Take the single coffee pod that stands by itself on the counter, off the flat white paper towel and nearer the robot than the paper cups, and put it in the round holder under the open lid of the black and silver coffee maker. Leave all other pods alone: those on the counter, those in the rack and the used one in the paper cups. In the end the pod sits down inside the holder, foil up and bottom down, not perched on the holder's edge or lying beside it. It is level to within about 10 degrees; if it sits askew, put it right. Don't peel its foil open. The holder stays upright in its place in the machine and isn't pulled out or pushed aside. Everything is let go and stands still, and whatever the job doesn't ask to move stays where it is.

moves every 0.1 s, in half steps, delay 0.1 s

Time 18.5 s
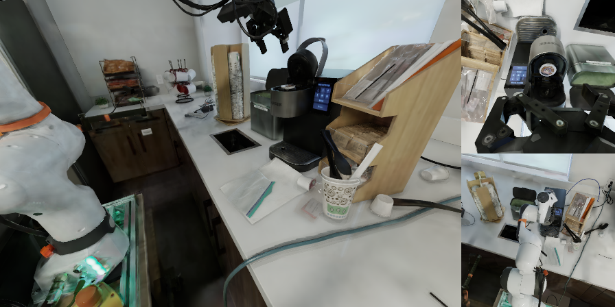C530 R533509416540588525447500584088e404462341

hold
R504500502
R504500502
hold
hold
hold
R504502502
R504502502
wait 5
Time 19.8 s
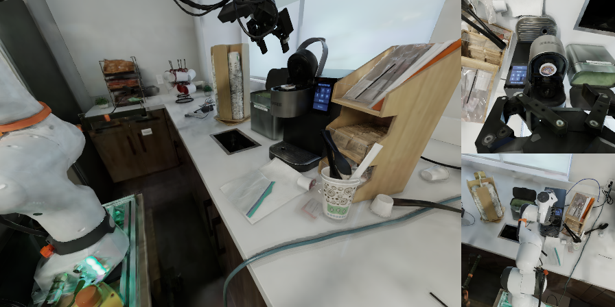C530 R533509416539588525446500584088e404462341

hold
hold
hold
hold
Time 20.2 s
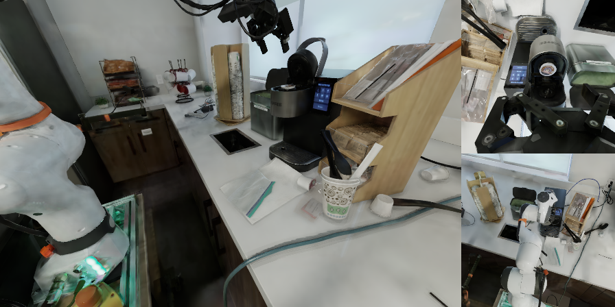C530 R533509416539588525446500584088e404462341

hold
hold
hold
hold
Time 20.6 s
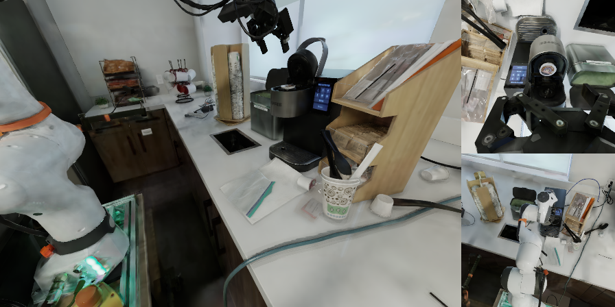C530 R533509416539588525446500584088e404462341

done
